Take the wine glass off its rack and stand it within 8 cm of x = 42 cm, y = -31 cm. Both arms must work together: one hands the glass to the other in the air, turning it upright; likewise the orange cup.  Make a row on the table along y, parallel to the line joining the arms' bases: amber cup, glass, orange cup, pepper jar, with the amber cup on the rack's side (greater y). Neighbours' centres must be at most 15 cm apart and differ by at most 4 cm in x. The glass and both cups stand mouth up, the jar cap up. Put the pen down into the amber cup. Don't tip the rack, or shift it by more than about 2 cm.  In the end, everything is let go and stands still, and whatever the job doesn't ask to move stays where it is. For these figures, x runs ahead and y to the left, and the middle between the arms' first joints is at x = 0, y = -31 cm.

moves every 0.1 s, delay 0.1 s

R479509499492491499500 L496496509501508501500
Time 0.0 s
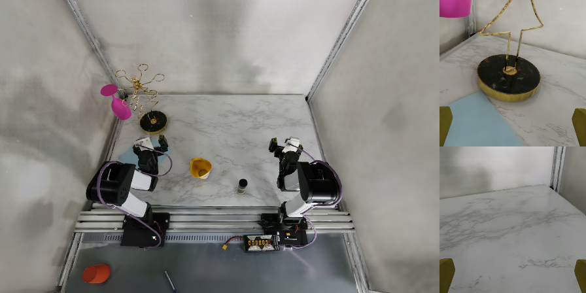C560 R587708384521518596597505478093 L420706386478514597596485524093

R458517497485481498500 L492492518502516502500
R434514495481471496490 L470484526504519504500
R420506494480465495490 L458476532506521507500
R415500491479463494488 L447472531507521510500
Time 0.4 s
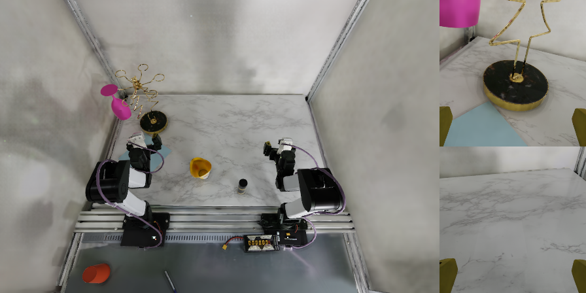C560 R572711382500531595600502499084 L407702391483511598597485518093

R417501485476462494493 L446474528506522512500
R419504475473462492490 L451479522505520512495
R421505468470462491493 L455483517504517512495
R421500460469461490490 L479492511502514508500
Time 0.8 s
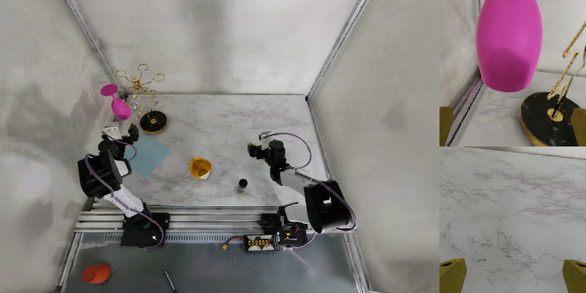C560 R542708379465553577591501541069 L382693399493501600600496507089

R423494454469461490494 L497498507500511505500
R426494448468461489491 L509502504499509502500
R429499443467461488493 L508502504499506502500
R433499440468463487490 L504502503499504501500
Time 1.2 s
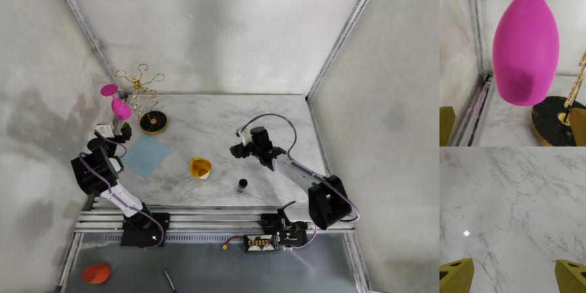C560 R519701371447570549572507569059 L382692399499501600600498501089

R435494440470464487493 L503502503499503501500
R443492447476469489492 L501501503
R451492454480473490495 L500501503
R475498465485483492500
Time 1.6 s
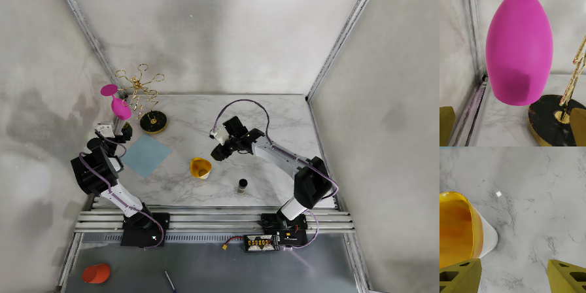C560 R494697359444582512546518587048 L383693400502501600600499498089

R493501475489490494500
R505503482492495496500
R504501487494496497500
R501499491496497499500
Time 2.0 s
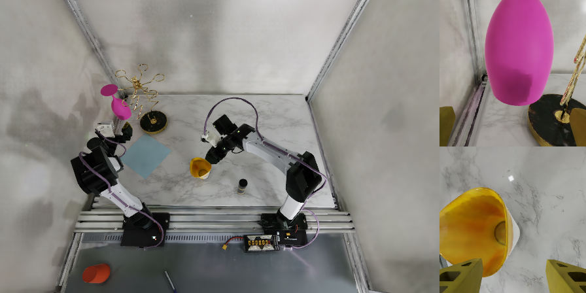C560 R494698356447585506543521588048 L383693400502502600600499498089

R500498492497497500500
R499498494497498500500
R498498496
R498498498
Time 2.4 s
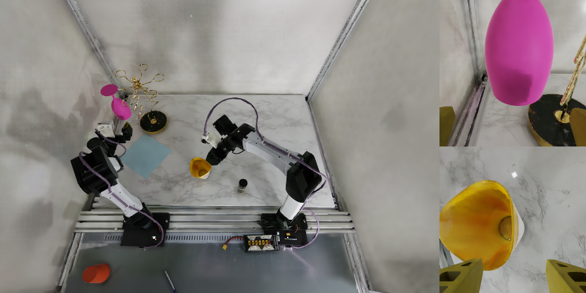C560 R494697354447585502542523588048 L383693400502502600600499498089

hold
R500502499
hold
hold
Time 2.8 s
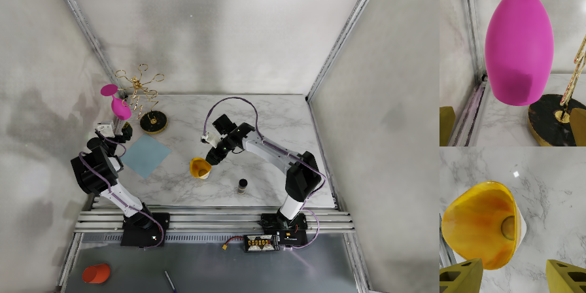C560 R494698354447585502541524588048 L383693400502502600600499498089

hold
R497500505508500498500 L500505511500499500500
R496500510515501496500 L499510522499498500500
R491500510518500496500 L500510533
R487499511520500498500 L499506538
R486508514516501500500 L497498536501497501500
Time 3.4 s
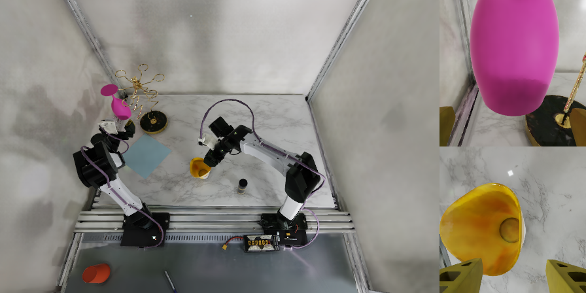C560 R490698353450586509538513591048 L385696412504502600600499496089

R486517516512502500500 L497494533501498500500
R488526516508503500500 L496496519
R489535514505503498500 L496500508
R492534511503503498500 L496505500498497499500
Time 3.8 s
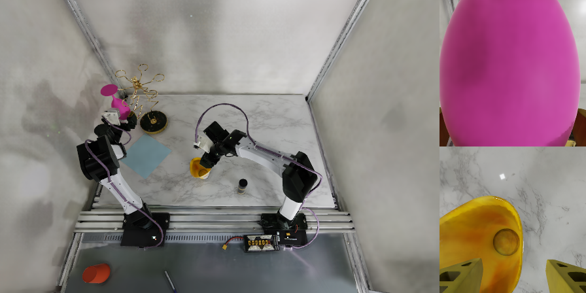C560 R487706354452587511538509592048 L385693418504500600600500496089

R493527510503503498500 L496506499498497499500
R495516510504503500500 L497505499498498499500
R496510509505503500500 L497504499
R499507508504503500460 L498504499
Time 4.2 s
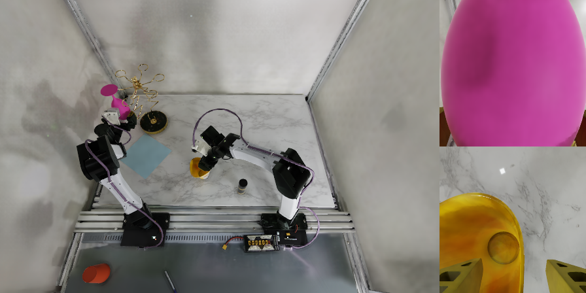C560 R485711354453587510537509592048 L384694418503501600600499497089

R500507507504504500460 L499502499
R501507507503504500472
R501507507503504500493
R501507506503504499500
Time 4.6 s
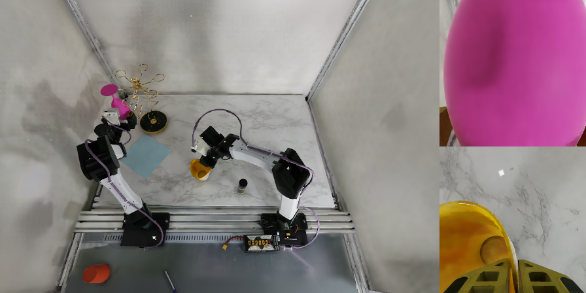C560 R485711355452587511537509592005 L384695418502502600600499498089

R501507506503504499500
R501507505502503499500
R502508503
R502508501
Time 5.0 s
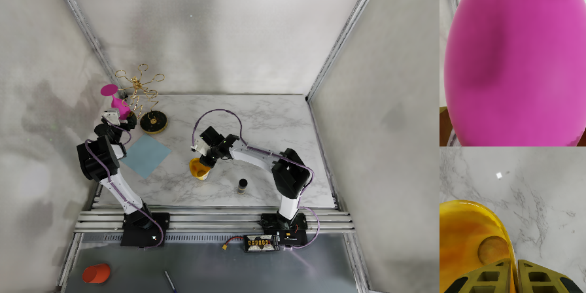C560 R484711356451586514539507592005 L384695418502502600600499498089

R503508500
R511497496499500497496
R518486492498500496496
R523474492499500497496
R527462492
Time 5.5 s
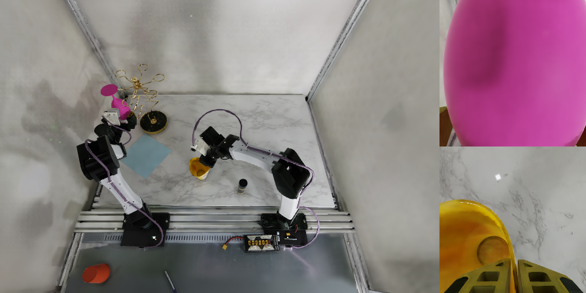C560 R486711355453587514540507591005 L384695418502502600600499498089

R523462493
R514464497
R508468502503500503496
R506470504504500504496
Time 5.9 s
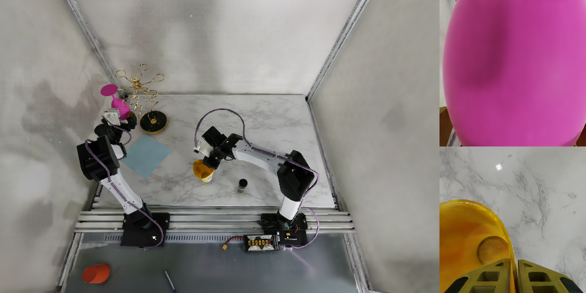C560 R489709352457589511540508591005 L384695418502502600600499498089

R505470505504500504496
R503472505504500504496
R500481504503499503496
R500494501
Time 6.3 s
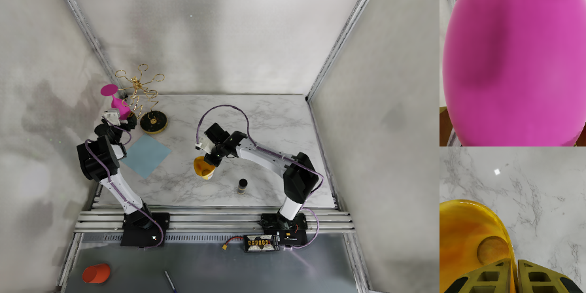C560 R490700354453587515540506591005 L384695418502502600600499498089

R501503499
R501505499
R500504499
R499504500
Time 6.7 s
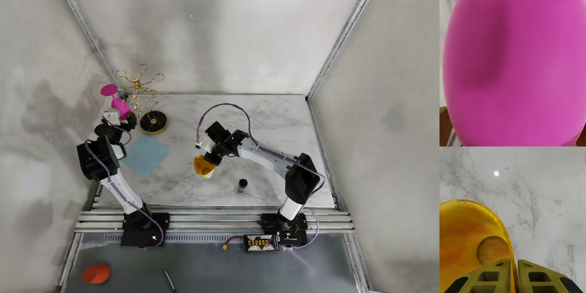C560 R491701354453587515540506592005 L384695418502502600600499498089

R499504500
R499504500
R499503500
R499503500
R499503499
R499503499
R499503499
R499503499
R499503499
R499503499
R499503499
R499503499
R499503500
R499503500
R499502500
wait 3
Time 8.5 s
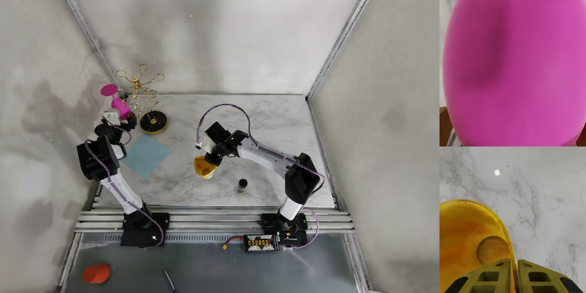C560 R491701354454587514539506592005 L384695418502502600600499498089

hold
hold
hold
hold
R499495518499512498496 L499499500501500500460
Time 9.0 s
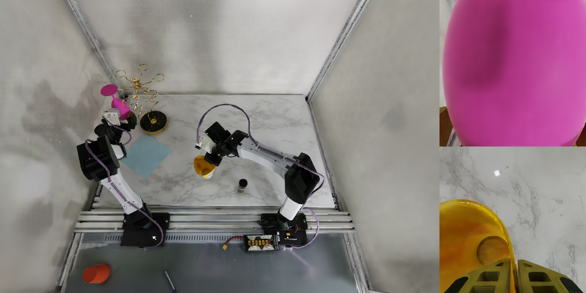C560 R490701354453587514539506592005 L384695418502502600600499498089

R498490537498523496496 L500500500500500500460
R493482562499536496496 L500500500500500500460
R494474578501546497496 L499499500501500500460
R496479584502550498496 L499499500501500500460
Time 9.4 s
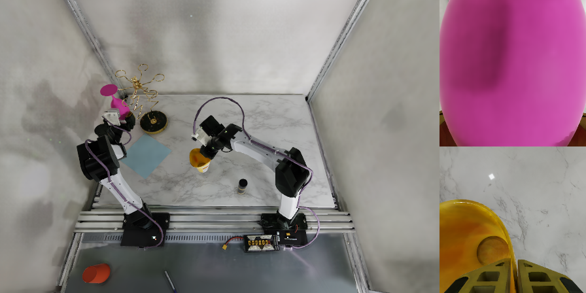C560 R484698369457587524560507580005 L384695418502503600600499498073

R499488584501552499496
R501508572501545501496 L501493501500500501490
R502522562501539502496 L501487501500501502490
R511534534499527498496 L496484500500501506490
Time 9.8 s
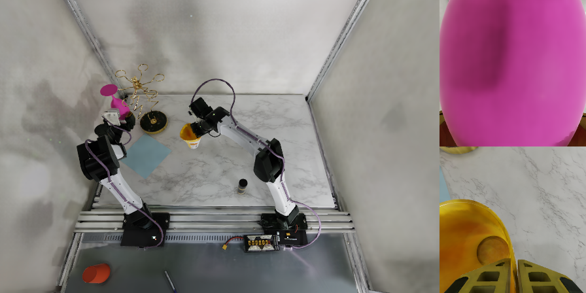C560 R479700393468586540587510549005 L384695418502503600600499498073

R513535518500518497496 L491481501501501510490
R514525507501511497496 L488480502501501514490
R512518505502508497496 L483479502502501516490
R509505507504506498496 L482478502503501518490
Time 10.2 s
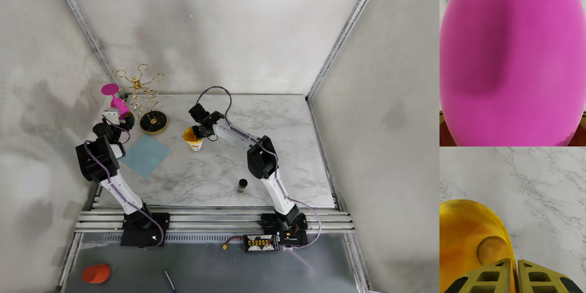C560 R481711396474588540592509538005 L381694418502505600600508498073

R511508504502505496496 L483478502503502518490
R513507502501505495530 L484479502503502518490
R513507502501504495530 L483480502502501517490
R513505502501504495521 L488484502502501512490
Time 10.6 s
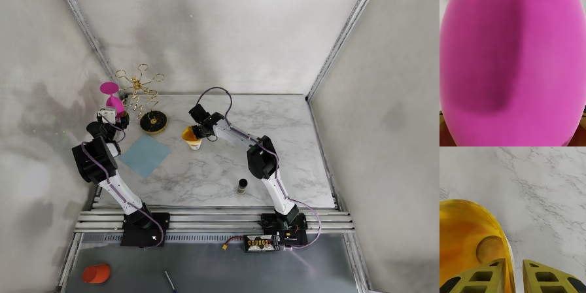C560 R481713396474588540592510538033 L376691418501503600597523498073

R511499504502504496500 L493487502501502508490
R514484498502504496500 L497489502501502504490
R518472492501504495500 L498490502501502503490
R518459487502504496500 L497488502502502502490
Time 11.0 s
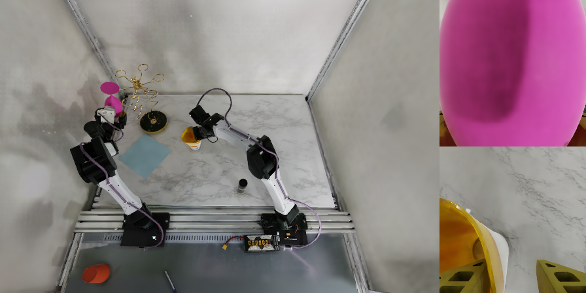C560 R482714395476589540593508537033 L375691418501504600596528498073

R518445484503503498500 L497488502502501502490
R514444488504503500500 L497489502
R510450493505502501500 L498493501
R508464495504502500500 L500496500
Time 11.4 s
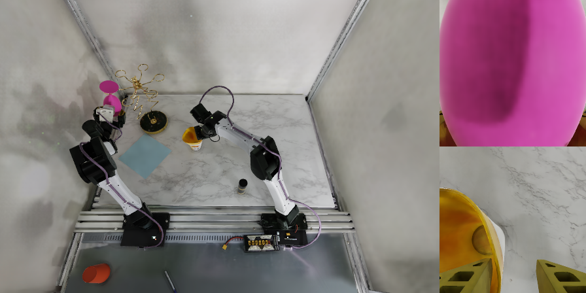C560 R485706393477589540593508535033 L374689419502503600595530497073

R508475495503502499500 L500497500
R508478495502502498500 L500497500
R507477496503502499500 L500497500
R505477496503501500500 L500497500
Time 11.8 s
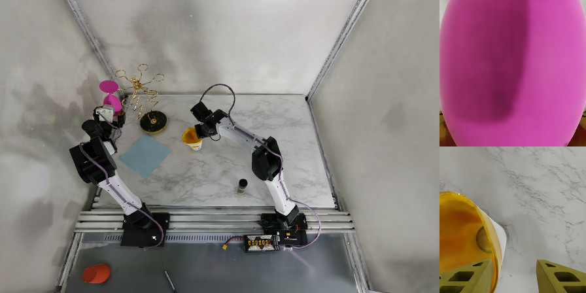C560 R486704392480589541594506534033 L374688419502503600595530497073

R502481497503501500500 L500497500
R500488498 L500498500
R498497499
R500505499
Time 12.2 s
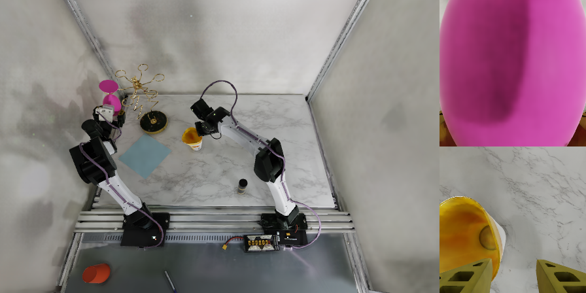C560 R486698392479588544594506534033 L374688419502502600595530497073

R500506500
R500505501
R500505501
R500505501
R500505501
R500505501
R500504501
R500504501
R500504501
R500504501
R500504501
R500504501
R500504501
R500504501
R499504500 L504500504500501500490
R499504500 L507500507500502500490
R499504500 L511500510500503500490
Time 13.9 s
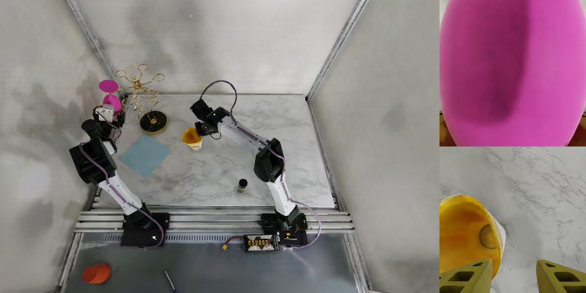C560 R487698392479588543594505534033 L374687419502502600595530498073

R500503501 L513503512500503500490
R499503500 L517506514499504499490
R499503500 L517509514498504499490
R499502500 L515511514498504498490
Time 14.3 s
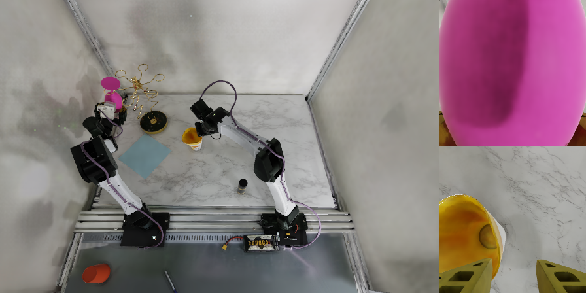C560 R487699392480588543594505534033 L378683422506499600595532495073

L514514514497504498490
L511518512496503498490
L509522510495502497490
L508523508495502497490
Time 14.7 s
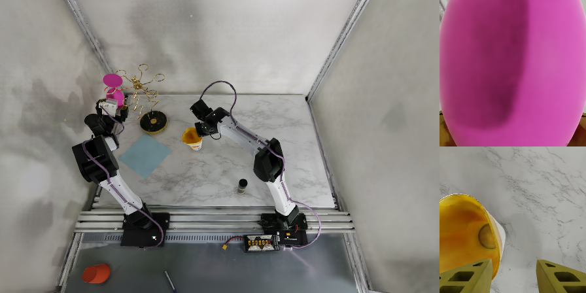C560 R487699392480588543594505534033 L379682423506498600594532495073

L508522507495503497490
L508522507495503497490
L508522507495503497490
L507521506496502498490
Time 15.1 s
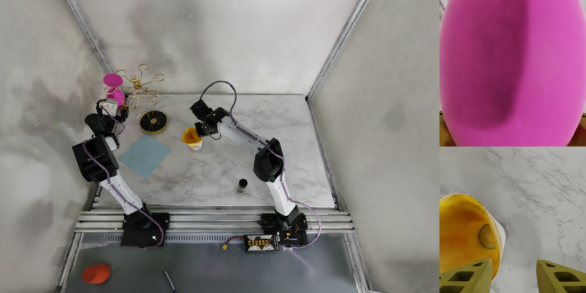C560 R487699392480588543594505534033 L381684425508500600595531493073

L503517503497501498490
L500510500
L498504498
L498500498
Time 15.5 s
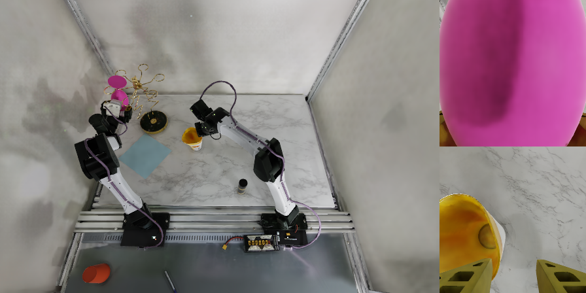C560 R487699392480588543594505534033 L382687426509502600595530491073

L498501498
L499501498
hold
R486478499508487512505 L499501506499500497490
R472456498517474524505 L497502513499500494490
R479438484525464528509 L493501515499500487490
R487409477534459532507 L489499514499499482490
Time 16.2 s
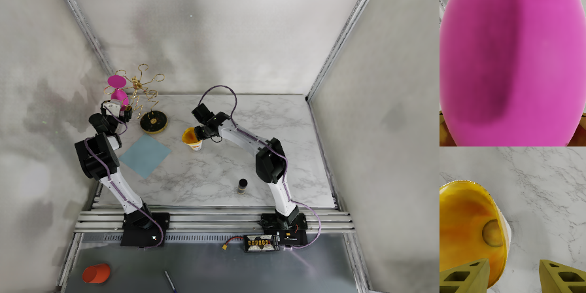C560 R484704387466585540587512549041 L381688428509502600596527491073

R495394474542459533510 L480493499500497477490
R497395472547460532507 L470487486502495473490
R499408469551462528510 L474489461501495468490
R502420465553464525507 L482491438500496465490
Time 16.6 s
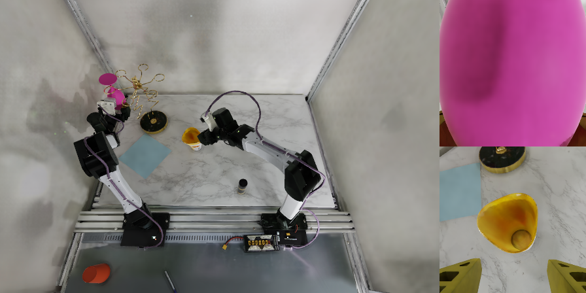C560 R487682376428554545557507582055 L374692423504505600600497496073

R506424463556468523510 L508489422500501469490
R509421461559471523507 L528473420504506476490
R512418458562475522510 L546462426507512489490
R515418455564477522507 L555463430508517498490
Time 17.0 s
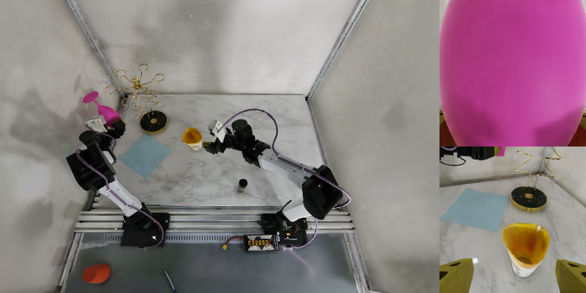C560 R491672365411522540534474590068 L381693397508509599595470495073

R520422452565481521510 L564467438508522507490
R523428450566484520507 L569472444507525512490
R526433448566488519510 L574473453505528511490
R528435446567491518506 L577478459502529508490
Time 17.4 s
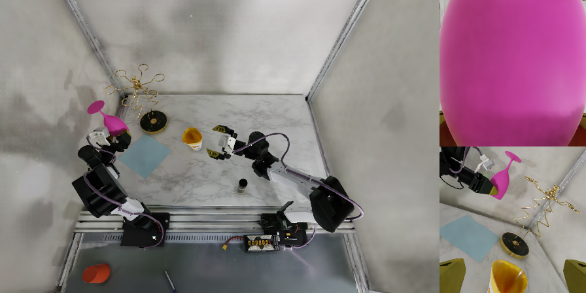C560 R495663355405494530527439575079 L398684381527503596594477474073

R529442446564495517510 L579480467494529496490
R530449447561497516507 L582484473486528484490
R527463456550499512508 L581485477476526474490
R523473466541501509505 L575482479469523467490
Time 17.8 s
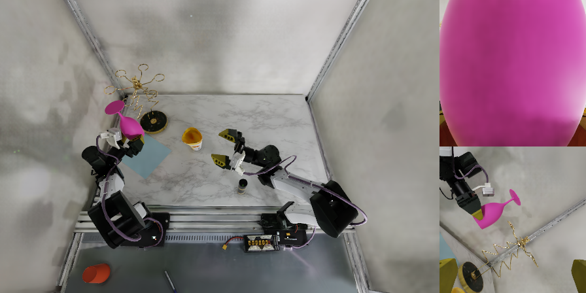C560 R501654342405472515532413537090 L424675372555504584581472448073

R517479476528502507500 L568478479463518466490
R512483482519501505500 L565479477458515465490
R510485488512501504500 L563479472454513469490
R508487490508501503500 L561480469452510472490
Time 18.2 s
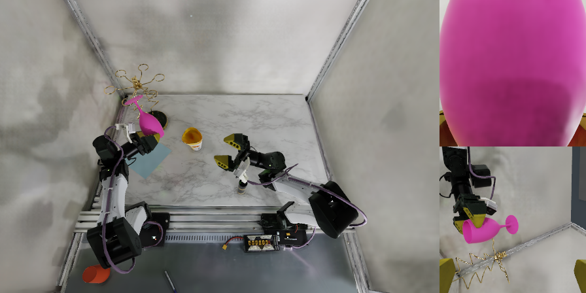C560 R503651338406466509535408520092 L447666365575510565554434448073

R508489492506501503500 L561478463451510479490
R508490493505501503500 L561478458452511485490
R506492494504501502500 L559476455454511492490
R504496497 L557477453456511497490
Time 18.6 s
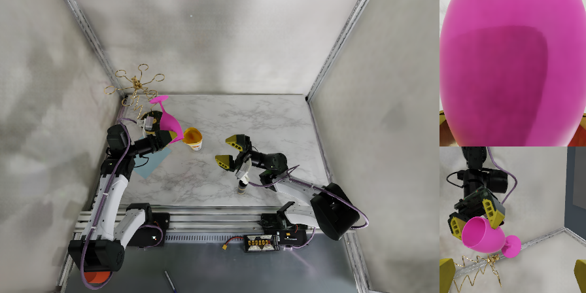C560 R505648336407463508537408515092 L473653349590520538531408475073

L555479452458511503490
R500502501 L553480452459511507490
R499502501 L546483455465509509490
R499502501 L538483457471508510490
